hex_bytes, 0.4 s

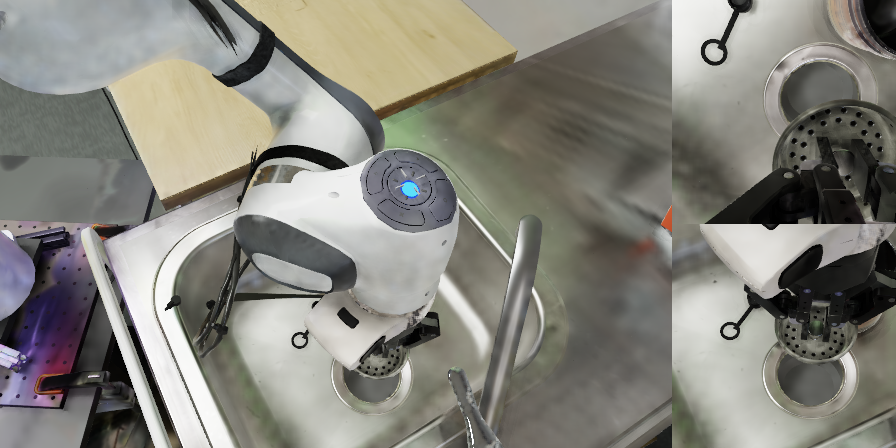R 51 644 222, -1 100 1, 100 1 0, 17. Camera 610, 0 85 53, 100 0 0

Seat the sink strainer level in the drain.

825810B49800800800FFF
